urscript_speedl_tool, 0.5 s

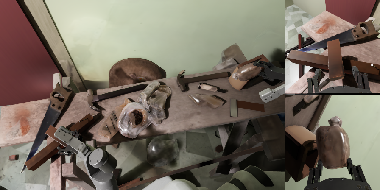R 504 762 533, -38 63 68, -59 -73 35, 52. L -314 861 245, -72 54 44, 52 0 85, 71. Camera 989, 0 88 47, 100 0 0

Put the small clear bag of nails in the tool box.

speedl(in_tool([-0.072, -0.001, 0.009, -0.01, -0.05, -0.74]), a=5) # right
rq_move(214) # right
speedl(in_tool([0.000, 0.000, 0.000, 0.00, 0.00, 0.00]), a=5) # left
rq_move(1) # left
